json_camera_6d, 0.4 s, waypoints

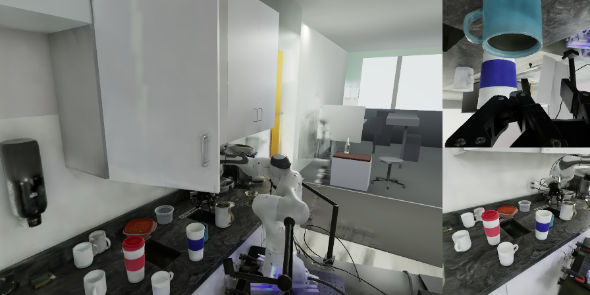R -84 354 1447, 15 75 -65, 99 -5 16, 40. Camera 817, 0 -98 -22
{"arm": {"position": [-0.084, 0.354, 1.447], "rotation": [-0.089, 0.664, 0.743, 0.985, -0.051, 0.164], "gripper": 0.040}}

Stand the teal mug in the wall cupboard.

{"arm": {"position": [-0.090, 0.382, 1.459], "rotation": [-0.180, 0.627, 0.758, 0.958, -0.063, 0.279], "gripper": 0.041}}
